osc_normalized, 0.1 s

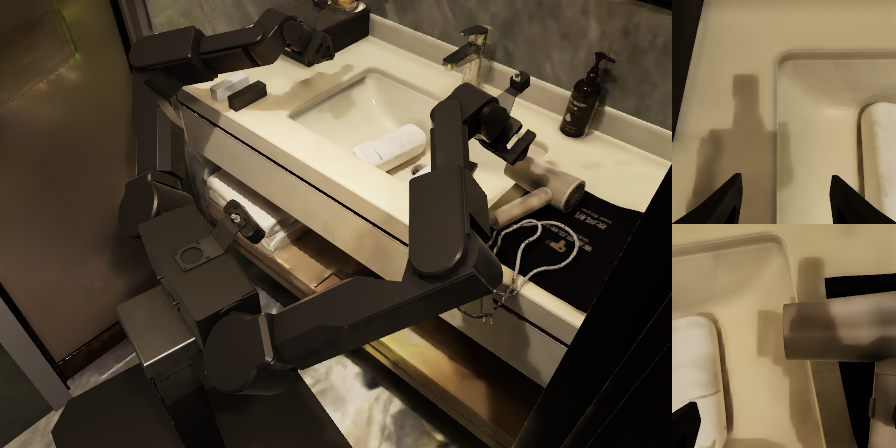R 689 -153 126, 66 4 -75, 6 -100 0, 99. L 615 341 118, 75 14 -64, 18 -98 0, 46. Base. Camera -49 -662 760, 40 57 -71, 82 -57 0

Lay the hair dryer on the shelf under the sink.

[0.000, 0.000, 0.000, 0.000, 0.000, 0.000, -0.99, 0.000, 0.000, 0.000, 0.000, 0.000, 0.000, 0.07, 0.006, 0.014, -0.016]
